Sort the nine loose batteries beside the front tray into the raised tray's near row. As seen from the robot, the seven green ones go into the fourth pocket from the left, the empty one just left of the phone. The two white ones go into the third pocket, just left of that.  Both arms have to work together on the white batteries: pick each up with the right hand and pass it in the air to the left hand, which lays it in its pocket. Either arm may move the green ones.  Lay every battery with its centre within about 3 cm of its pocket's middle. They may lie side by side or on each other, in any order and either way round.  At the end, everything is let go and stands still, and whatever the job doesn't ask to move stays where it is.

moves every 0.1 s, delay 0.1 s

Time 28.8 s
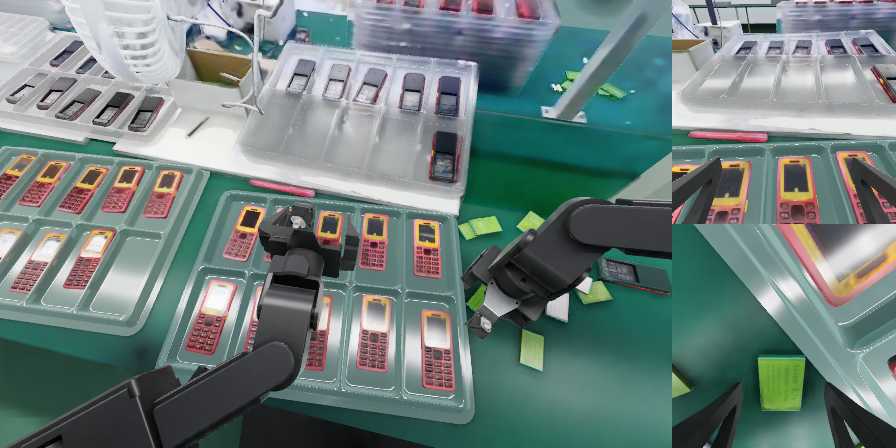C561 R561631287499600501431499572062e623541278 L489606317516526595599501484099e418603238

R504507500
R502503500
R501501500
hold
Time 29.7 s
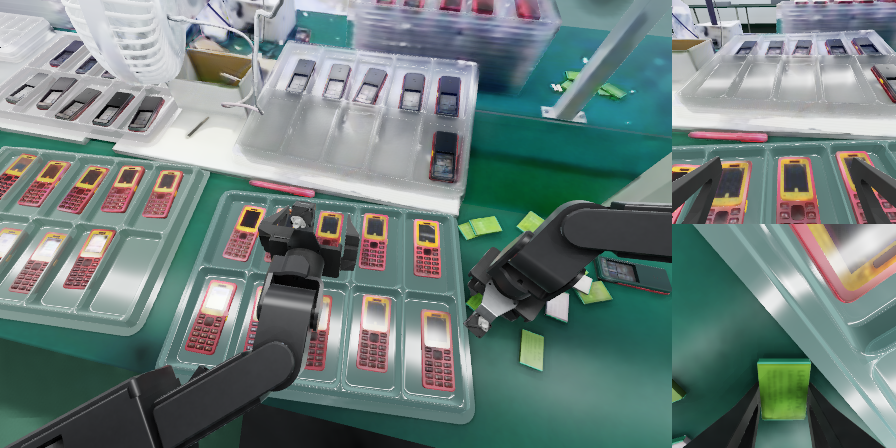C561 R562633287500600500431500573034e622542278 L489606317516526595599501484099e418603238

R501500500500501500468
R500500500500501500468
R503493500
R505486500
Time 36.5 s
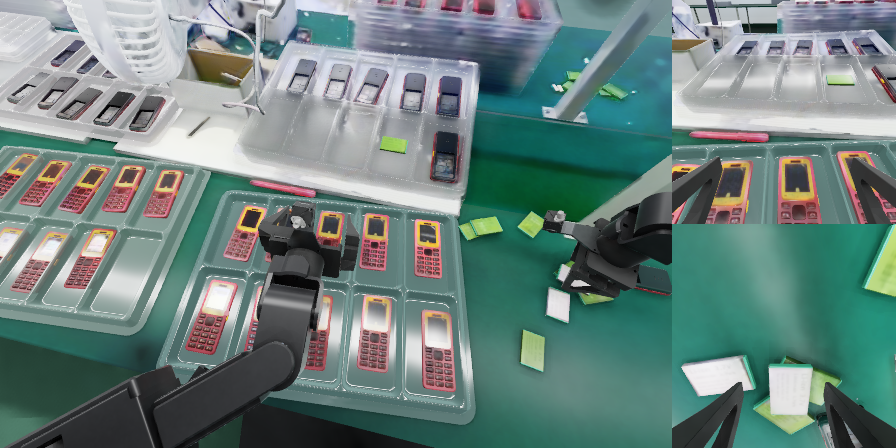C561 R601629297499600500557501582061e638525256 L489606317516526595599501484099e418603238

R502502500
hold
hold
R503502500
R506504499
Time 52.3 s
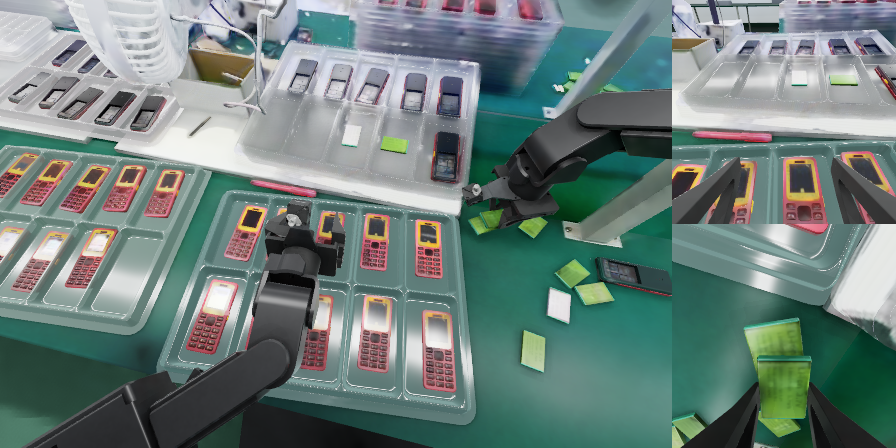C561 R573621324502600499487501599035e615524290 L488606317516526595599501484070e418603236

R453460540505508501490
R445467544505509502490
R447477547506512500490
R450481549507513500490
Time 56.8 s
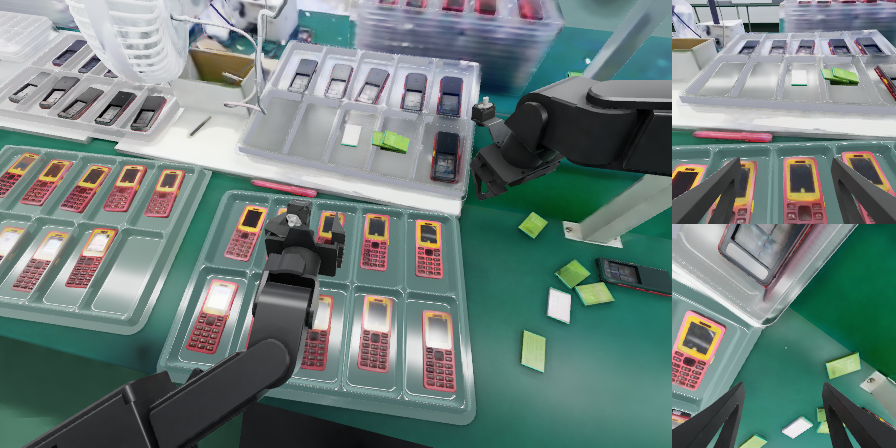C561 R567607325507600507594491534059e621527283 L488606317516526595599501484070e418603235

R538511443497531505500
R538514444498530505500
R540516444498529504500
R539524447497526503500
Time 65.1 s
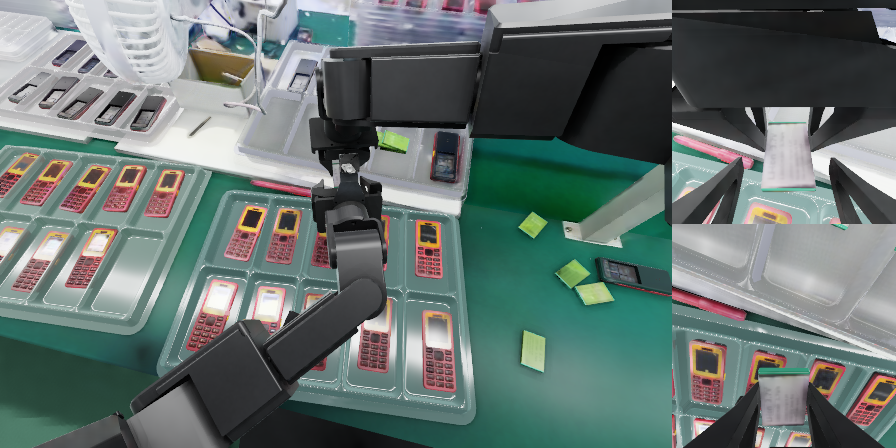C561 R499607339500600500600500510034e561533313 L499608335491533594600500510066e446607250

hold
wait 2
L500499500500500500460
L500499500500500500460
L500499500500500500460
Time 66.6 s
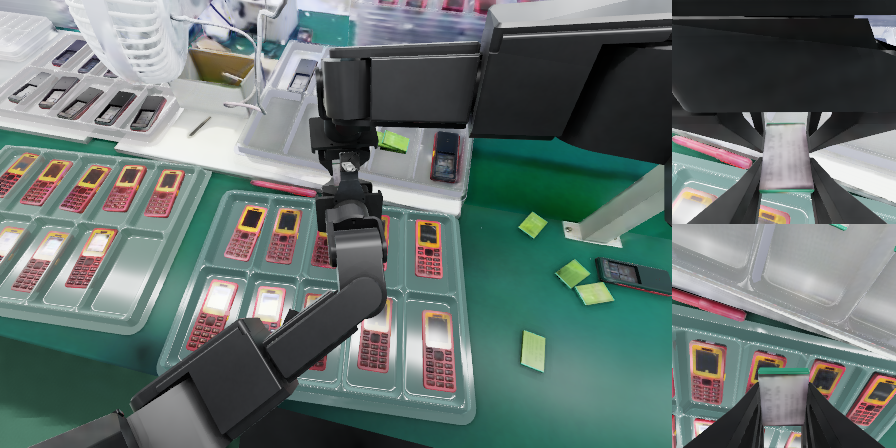C561 R499607339500600500600500510034e561533313 L500608335492534594600500509034e446606251

R500500500500500500517
hold
L502499500
L502499500
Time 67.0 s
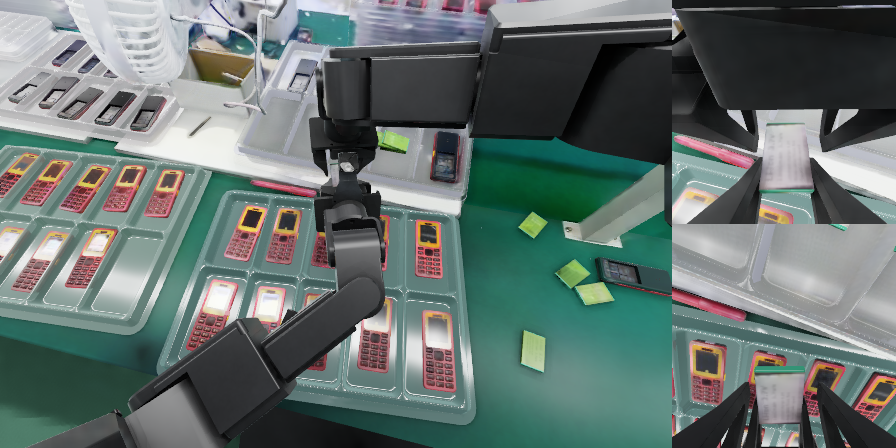C561 R499607339500600500600500510051e561533313 L499608335491534594600501509034e445606251

L502499499
R501493503 L502499499
R501487507
R517480517
R533477526
R559484526501503499500
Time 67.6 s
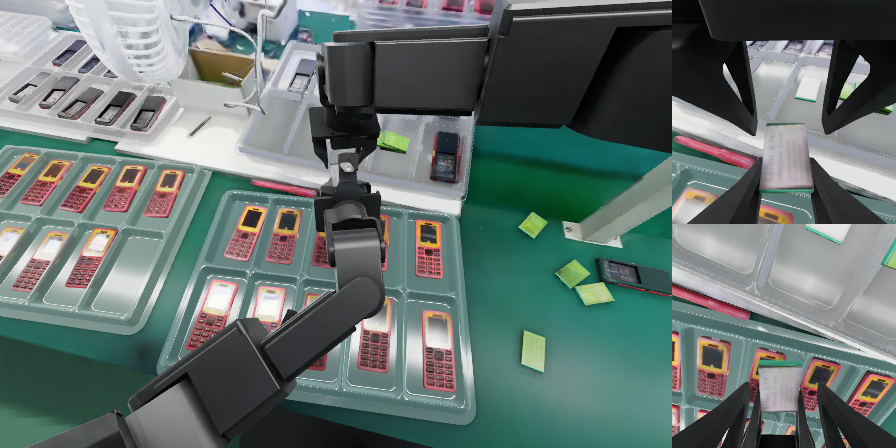C561 R501602341499600500599501512051e565530313 L499608335491534594600501509034e445606251

R571491520500503499500
R573498503499503498512
R567499492501503498512 Le498498506
R552501468500503500506 L502497506e499496511
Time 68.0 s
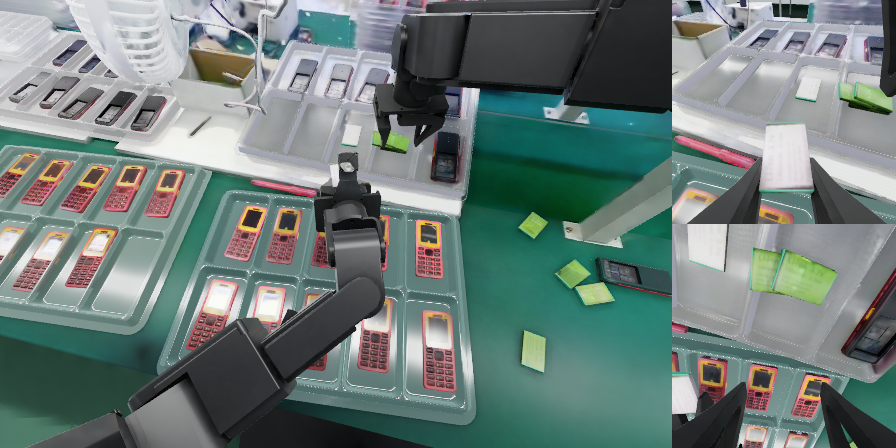C561 R528600348500600500600500507059e584524309 L499608335491534594600500510034e445606251

R544503451500505500500 L505496512
R534508438498505501500 L504494528499503500490
R529511432497505502500 L505496538496506500490
R526511431497506503500 L500493547496508501490
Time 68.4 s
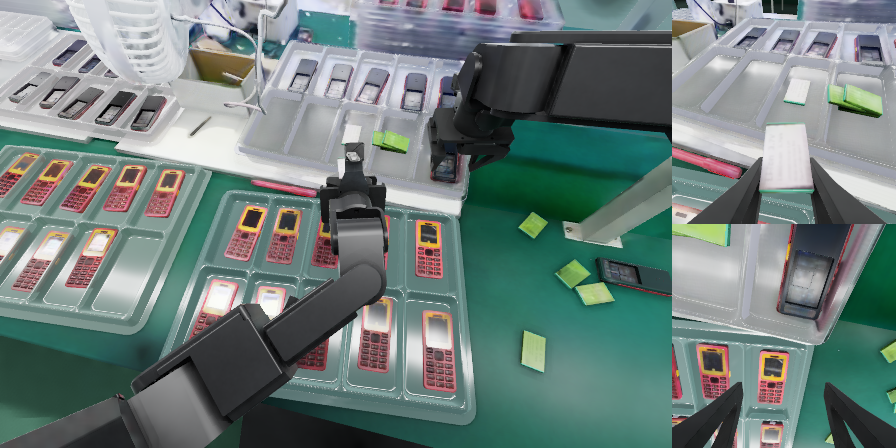C561 R548601332502600503600498496062e605527298 L503607341497537593600500503034e445604257

R527510432498507502500 L497495549495510501490
R525511432498507502500 L492501548495509503490
R524511431497507503500 L489506549494508503490
R525513432497508503500 L491511545494507503490
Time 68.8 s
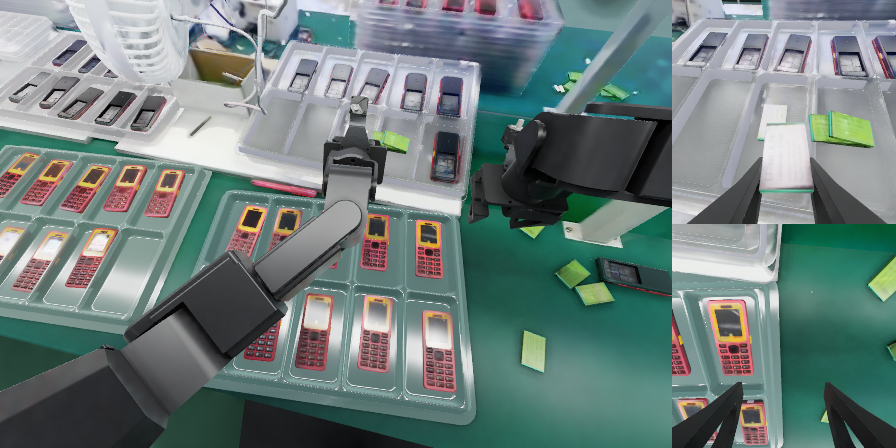C561 R560606308502600503598499483062e620536282 L507606358514545588599499484034e442597271

R526513433497508502500 L489514541496504503490
R524517433497507502500 L488520525497501502490
R524518435498507501500 L488522512498498502490
R523526439497507501500 L493519504
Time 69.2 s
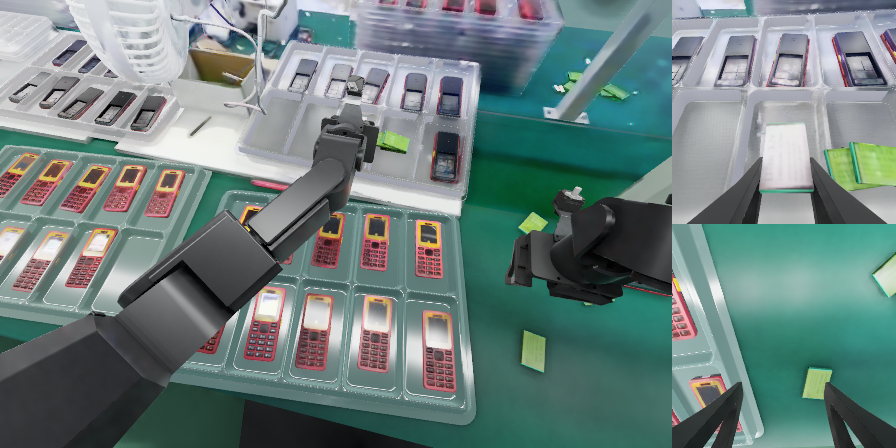C561 R571613283500600502596500471062e631546260 L507610371520547586597501476034e441592279

R521532446498506501500 L494517502
R511534466498505500500 L495512500
R502532484497503499500 L497508499498498499490
R497524502 L498504499
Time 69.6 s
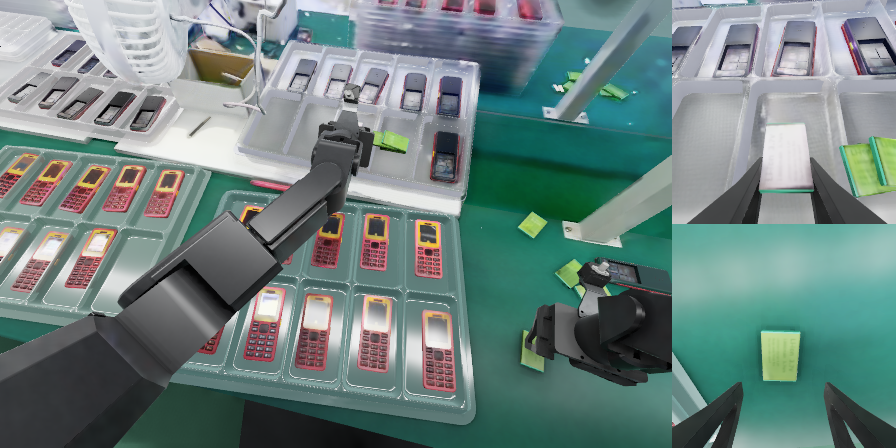C561 R577625265500600501593500464062e636551240 L506614372519548586597502477034e441592279

R496519498 L499504499
R499511495 L499504499
R499506496 L499504499e499498502
R499503497 L500503499
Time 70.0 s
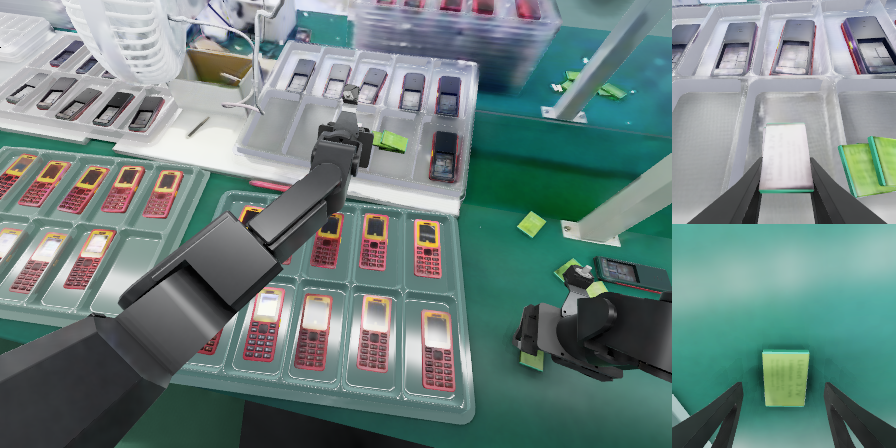C561 R576630267500600501593500463062e635555240 L505615372519548586597502477034e441592278

R499503497 L499500501
R499503497
R499503497
R499502497
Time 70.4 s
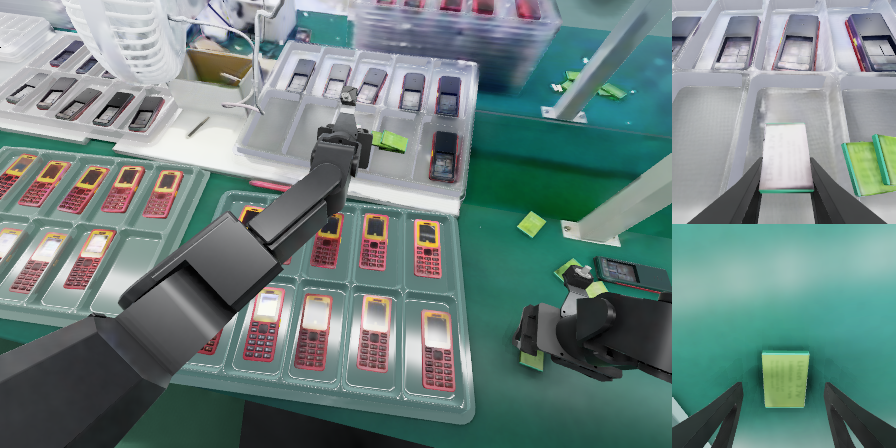C561 R576630267500600501593500463062e634556240 L505616371519549585598500479034e441592278

R499501498
hold
L499498501
L499498501
L499498501
L499498501
hold
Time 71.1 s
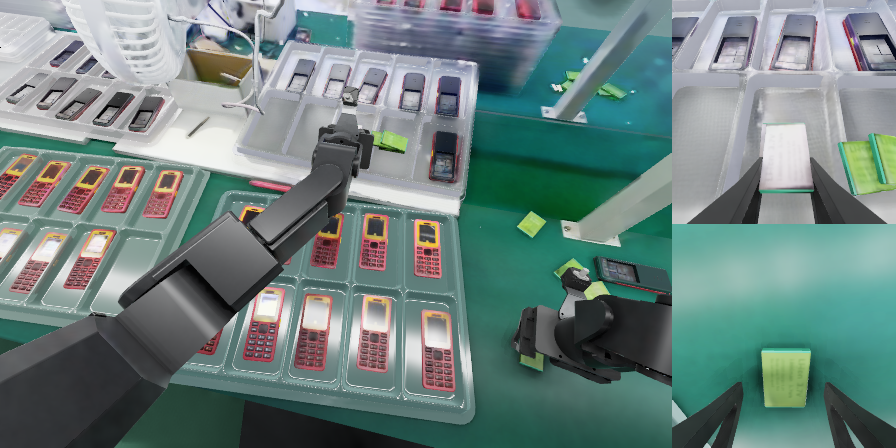C561 R576631266500600500593500463062e634556240 L505616371519549585598500478034e441592279

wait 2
R500502501 L499500500500500500517
R500505501500501500500 L499499500500500500517
R502505501 L500499500500500500515
R502505500
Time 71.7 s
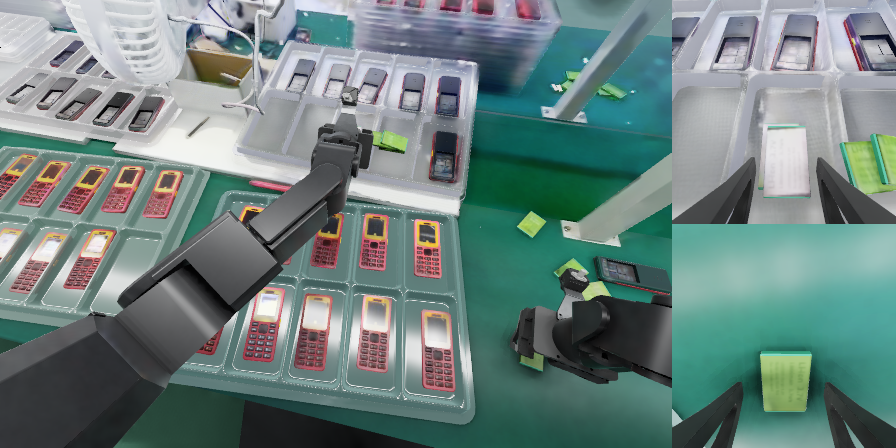C561 R576632266500600500593500463062e634557240 L505616371519549585598500478048e441592279

R503501502 L500493498
R503500502 L499487495
R503500502 L496478480
R503500502 L492473467503501500500
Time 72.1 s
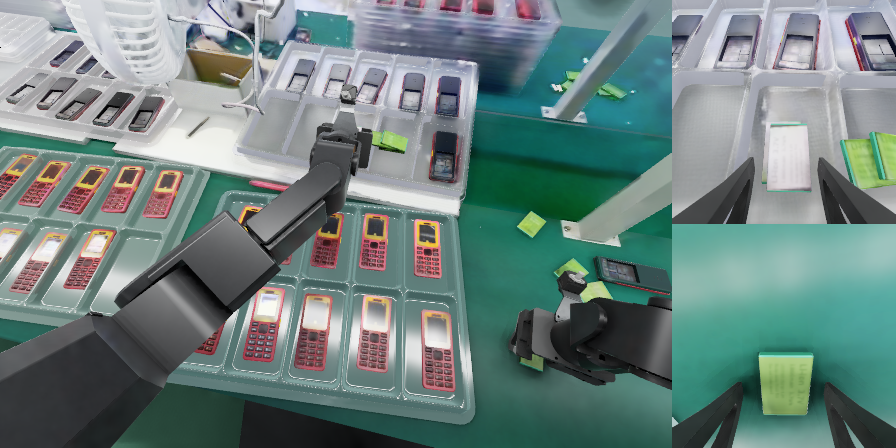C561 R576633265500600500593500463062e634557240 L504613370517550585598500480049e439592277

R503500502 L490481451506501498522
R503500502 L489493441507501497522
R503500502 L490500437506501497512
R503500502 L488496440508500497500
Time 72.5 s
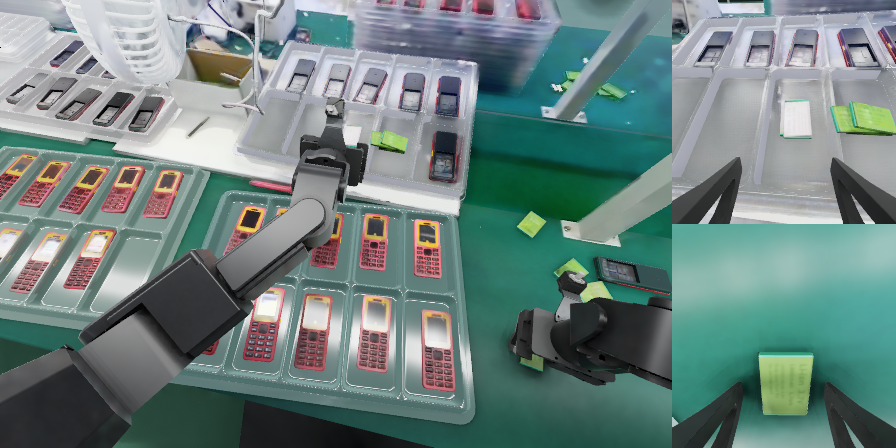C561 R576633265500600500593500463062e634557240 L498607353516543589598502481069e430597267

R503500502 L488495442509500497500
R503500502 L487499441508500497500
R503500502e502494503 L487502443506500497500
R503500502e502494504 L488501447505499498500
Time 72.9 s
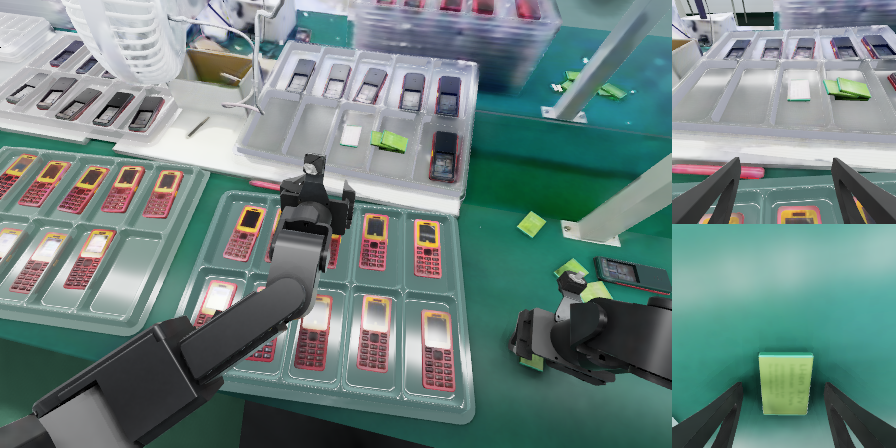C561 R576633265500600500593500463062e634557240 L491606331516530594598501483070e422602249

R503500502 L493499462503500499500
R503500502 L497500474501501498500
R503500502 L498497488
R503500502 L499498494
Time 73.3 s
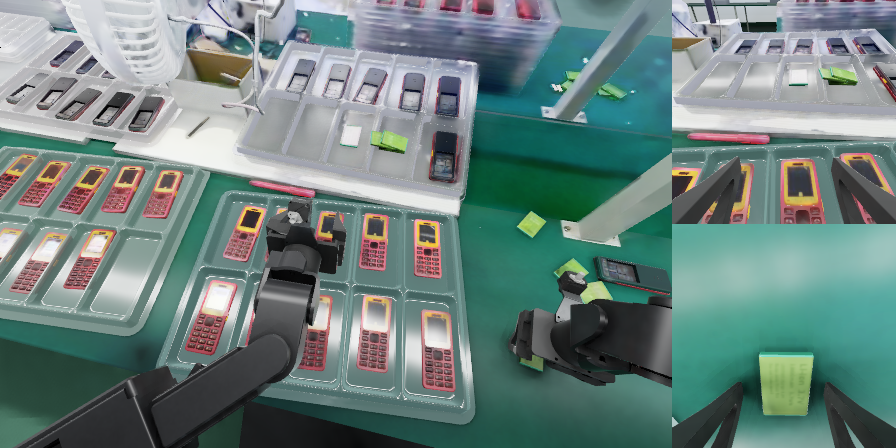C561 R576633265500600501593500463062e634556240 L488607318516526595599500483070e418603237

R503500502 L500500496
R503500502 L500499497
R503500502 L500499497
R503500502 L500499497
R503500502 L500500497
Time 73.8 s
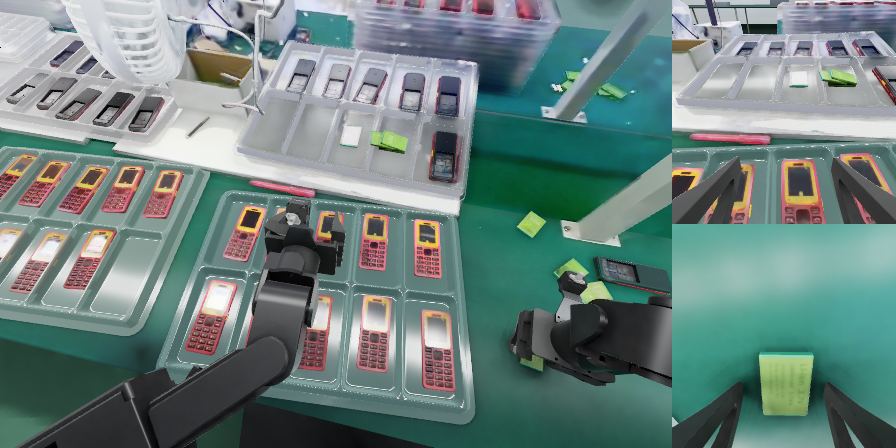C561 R576633265500600501593500463062e634556240 L488606318516525595599500483070e417603236

R503500502
R503500502
R504500502
R503500502
R503500502
R503500502
R503500502499501500460
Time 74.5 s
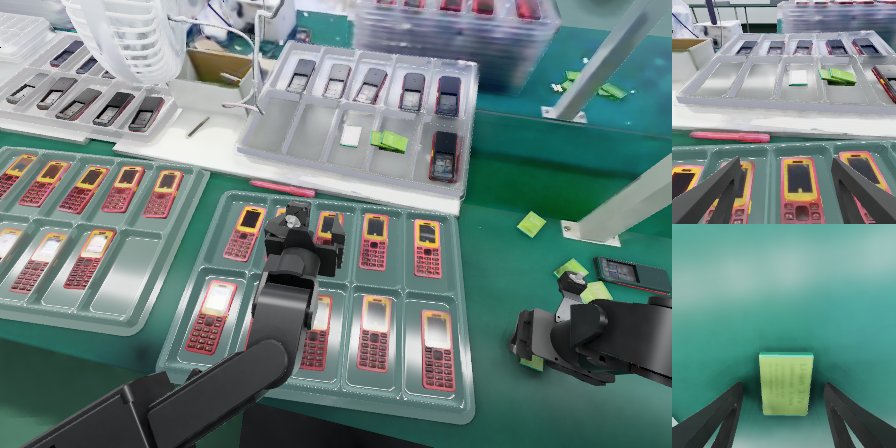C561 R576633265500600501593500463062e634556240 L488607317516526595599500483070e417603236

R504500502499501500460
R501500502500500500460
R501500502500500500467
R501500502500500500467
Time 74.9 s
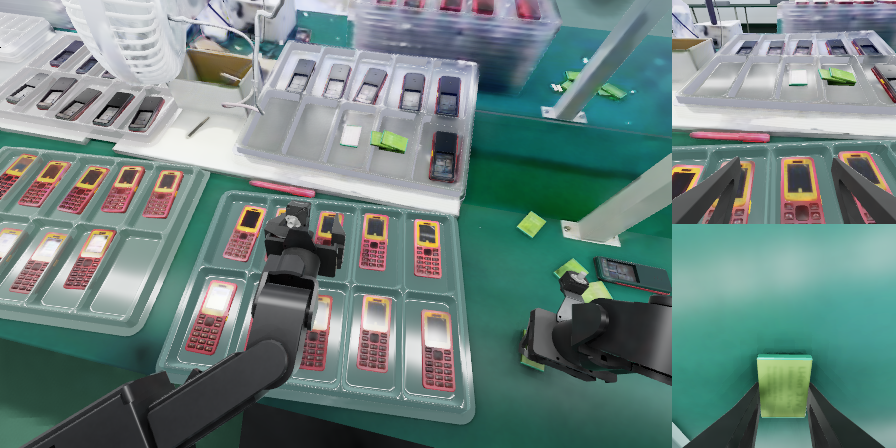C561 R577633265500600500593500463034e634556240 L488607317516526595599500483070e417603235

R501500502500501500467
R501493502
R500486502
R496468510500499501490
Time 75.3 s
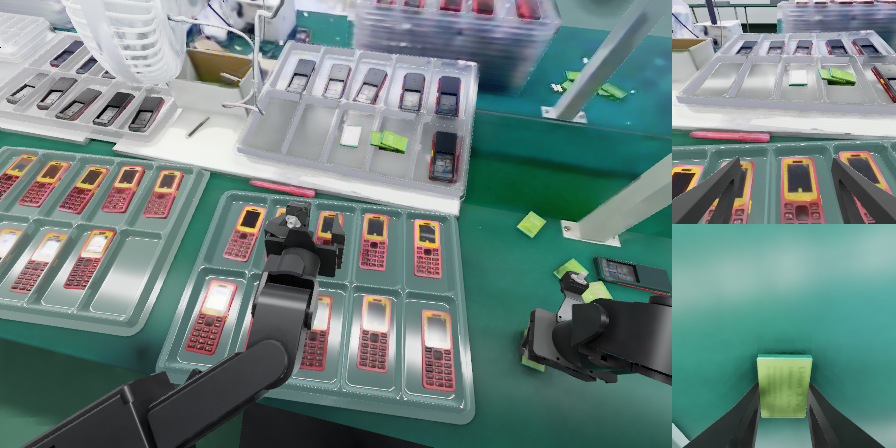C561 R577633265501600499593499462034e634555241 L488607317516526595599500483070e417603235

R491452519502497502490
R484450541505488501490
R475458547502481500490
R473467562505475498490
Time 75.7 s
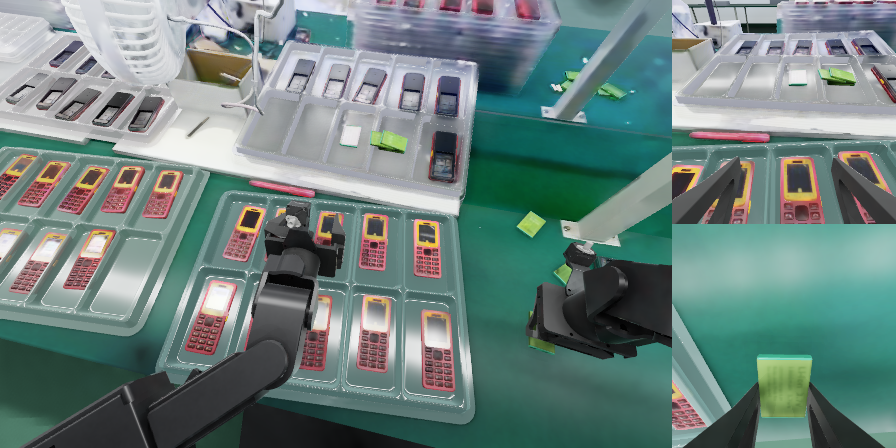C561 R573618273500600497596499471034e633548253 L488607317516526595599500483070e417603235

R471475561504472498490
R478482561503472495490
R479485563503471495490
R479488563503471495490
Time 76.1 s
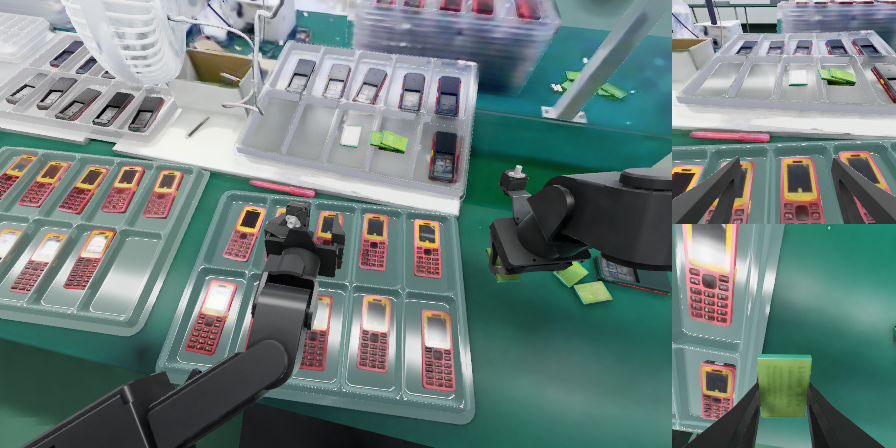C561 R559609296501600501599499515034e622532281 L488607317516526595599500483070e417603235

R481489564504472495490
R480491565504471495490
R480491566504472495490
R479492569504473496490
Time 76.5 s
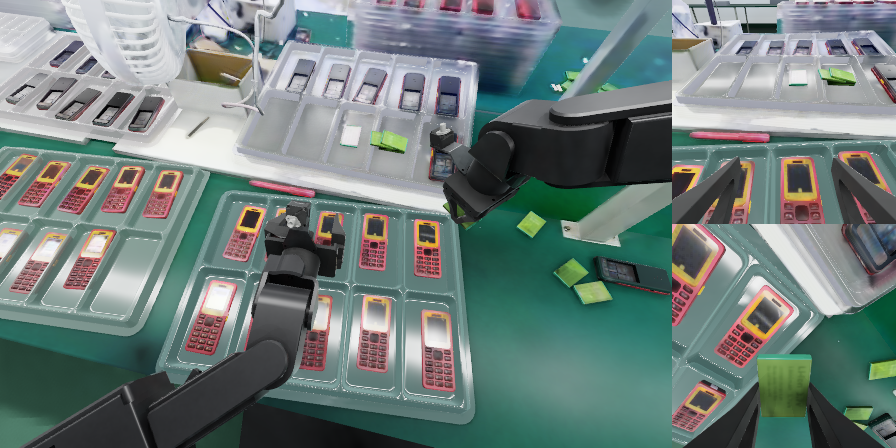C561 R548606318504600504580494560034e608519296 L488607317516526595599500483070e417603235

R479493571504473496490
R479495573504476496490
R478495573504479497490e457501521
R479498573505483497490e454508520
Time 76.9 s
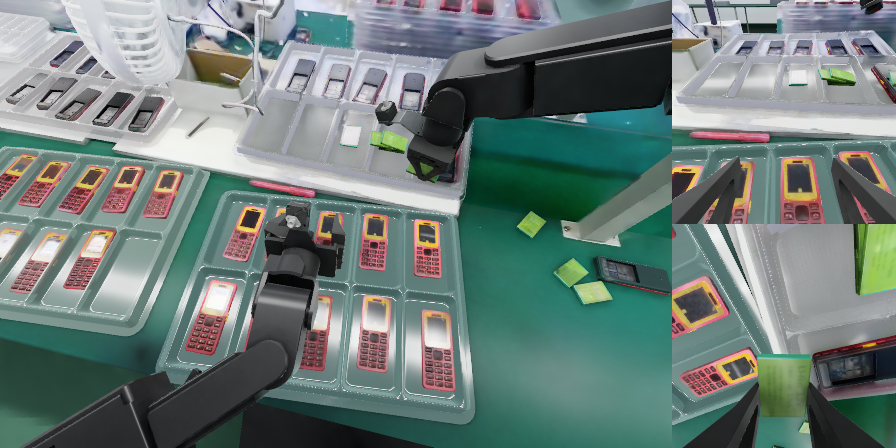C561 R536606341505600507545491589034e591516306 L488607317516526595599500483070e417603235

R478503569504487499490
R488513548502493499490
R499516533502500499490
R512516517
